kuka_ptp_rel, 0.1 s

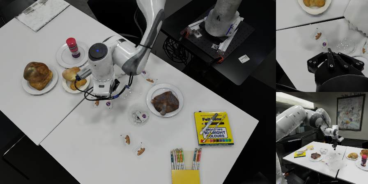R joints -23 55 22 -76 -22 128 -84, 732 -97 84, 0 0 -100, -100 7 0, 0. Camera 960 333 1037, -32 -33 -89, -72 70 0

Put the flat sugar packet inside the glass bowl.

PTP_REL {A1 0.03, A2 0.06, A3 -0.02, A4 0.11, A5 0.03, A6 -0.07, A7 -0.04}
